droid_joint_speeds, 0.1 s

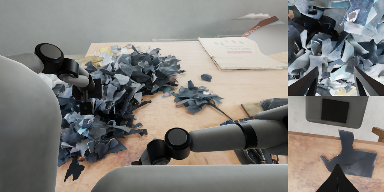R joints -39 32 -92 -121 -59 -7 -80, 202 42 57, -9 -3 -100, -13 99 -1, 0. L joints -44 72 -46 -113 -55 -43 -55, 476 270 192, 26 7 -96, -17 98 3, 52. Torso joints 610. Base. Camera 64 58 628, 70 -1 -72, -1 -100 0

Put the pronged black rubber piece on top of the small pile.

[0.00, 0.00, 0.00, -0.06, 0.03, 0.00, 0.00, 1.00, 0.00, 0.00, 0.00, 0.00, 0.00, 0.00, 0.00, 0.41, 0.000, 0.000, 0.000, 0.00]
